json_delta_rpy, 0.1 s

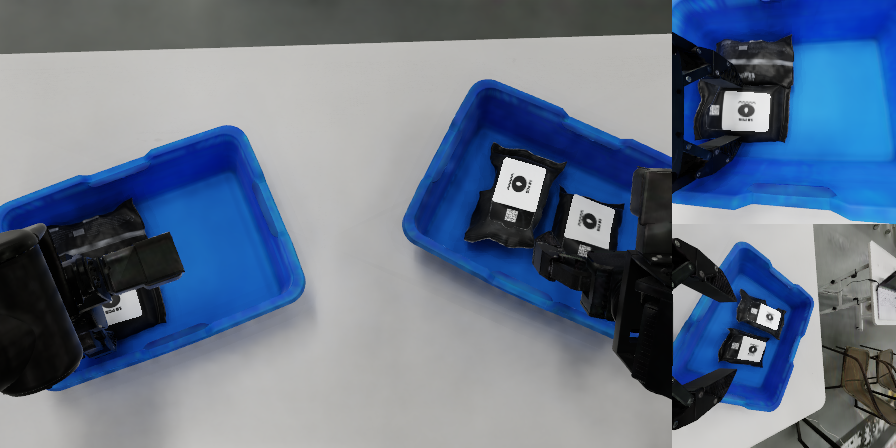R 427 -259 140, 59 -3 -80, -7 -100 -1, 92. L 399 310 17, 18 7 -98, -93 -32 -19, 68. Camera 138 27 1024, 34 -1 -94, -3 -100 0

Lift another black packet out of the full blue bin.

{"right": {"position": {"x": -1.6, "y": 11.1, "z": 6.7}, "rotation": {"roll": -0.3, "pitch": -1.0, "yaw": 5.4}, "grip": 0.89}, "left": {"position": {"x": 0.7, "y": -0.4, "z": 12.3}, "rotation": {"roll": 0.0, "pitch": 0.0, "yaw": -0.2}, "grip": 0.50}}
